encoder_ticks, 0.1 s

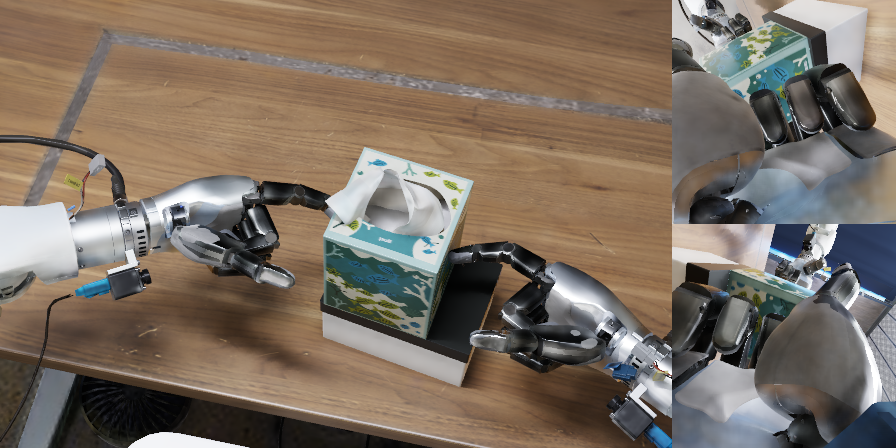R joints -62 -49 -22 -100 35 19 25, 406 -43 163, -31 95 1, -90 -30 31, 95, tips -32 -116 241, -31 -228 239, -3 -143 149, 20 -140 146, 38 -145 136. L joints 58 57 23 -95 -39 -18 -35, 426 115 168, -33 -94 -10, 89 -27 -36, 95, tips -32 112 242, -35 223 241, -4 148 149, 15 150 144, 34 154 132. Camera -75 -17 1017, 54 11 -84, 20 -98 0
1346,1485,1792,908,2452,2260,2332,95,-32,-116,241,-31,-228,239,-3,-143,149,20,-140,146,38,-145,136,2710,2694,2312,968,1606,1848,1654,95,-32,112,242,-35,223,241,-4,148,149,15,150,144,34,154,132

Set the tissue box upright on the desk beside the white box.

1351,1488,1790,906,2450,2260,2335,95,-32,-116,241,-31,-228,239,-3,-143,149,20,-140,146,38,-145,136,2710,2694,2314,963,1607,1850,1651,95,-32,112,242,-35,223,241,-4,148,149,15,150,144,34,154,132
